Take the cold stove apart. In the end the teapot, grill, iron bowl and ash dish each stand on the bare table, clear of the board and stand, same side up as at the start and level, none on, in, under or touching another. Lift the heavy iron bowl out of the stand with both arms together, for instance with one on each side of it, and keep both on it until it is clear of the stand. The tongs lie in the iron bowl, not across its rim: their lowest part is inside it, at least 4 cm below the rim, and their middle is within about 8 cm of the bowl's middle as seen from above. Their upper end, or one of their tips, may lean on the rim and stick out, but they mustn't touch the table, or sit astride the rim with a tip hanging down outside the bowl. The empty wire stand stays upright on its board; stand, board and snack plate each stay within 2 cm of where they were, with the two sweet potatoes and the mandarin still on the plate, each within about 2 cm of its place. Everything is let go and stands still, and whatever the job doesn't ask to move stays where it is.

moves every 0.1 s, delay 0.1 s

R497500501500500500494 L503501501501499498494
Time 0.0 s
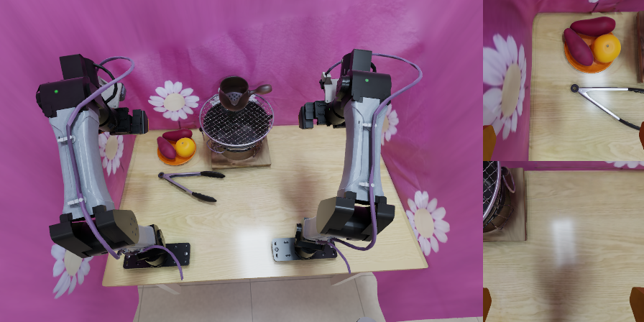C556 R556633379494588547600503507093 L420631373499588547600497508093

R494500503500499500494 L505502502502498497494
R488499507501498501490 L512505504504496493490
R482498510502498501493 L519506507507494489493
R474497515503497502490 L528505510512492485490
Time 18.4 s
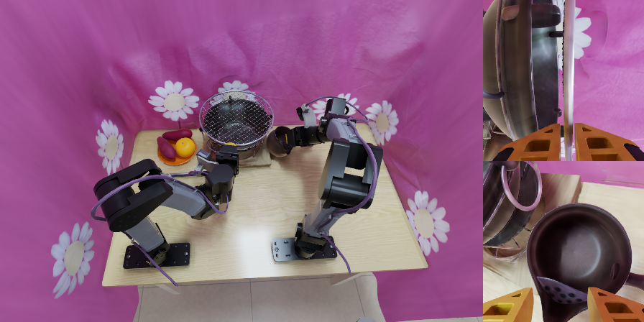C556 R545678401445570546583537542033 L491665384512501599499400501005

R486509492493498508500
R488507492494499507500
R492504494496499505500
R495501496497500503500
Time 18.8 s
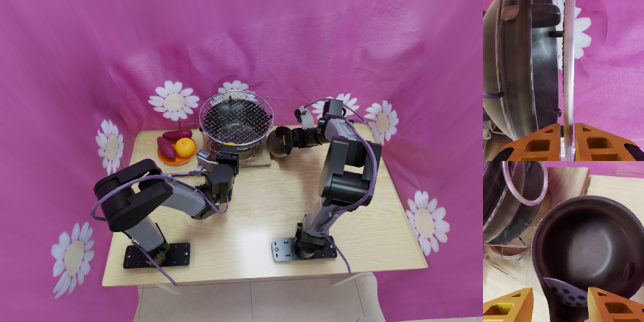C556 R542680400442569543581543541033 L491665384512501599499400501005

R498500498
R499500498
R500501498
R500500498
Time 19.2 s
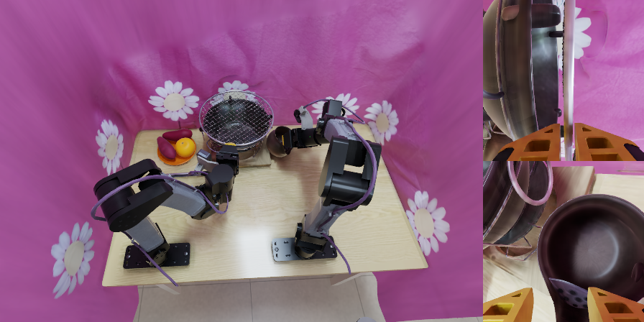C556 R541680400440568542580545540033 L491665384512501599499400501005

hold
hold
hold
hold
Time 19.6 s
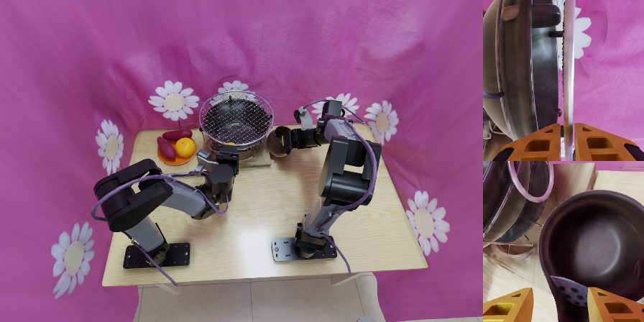C556 R541680399440568541579546540033 L491665384512501599499400501005

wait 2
R499499502
R497500503502500500500
R492500506504500500500
R489500509505501500500
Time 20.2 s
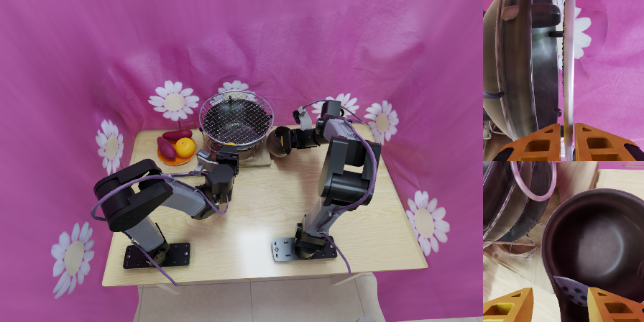C556 R540680399439568541579546540033 L491665384512501599499400501005

R486501512507501500500
R486500514508502499500
R489501515508502499500
R489505513507502498500
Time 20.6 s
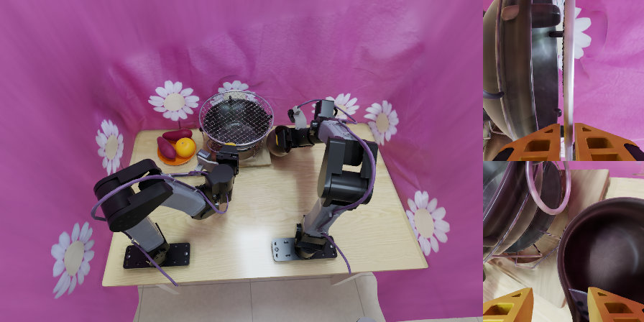C556 R535680402438565543578546543033 L491665385512501599499400501005

R495506509505502498500
R498508510504503497500
R501509510503503497500
R500511510502503497500
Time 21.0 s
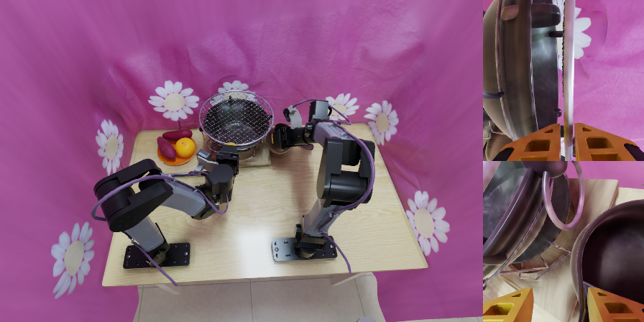C556 R532680403437564544578545544033 L491665385512501599499400501005

R499513508501502497500
R499515507501502497500
R499515506500502497500
R501512507501503497500
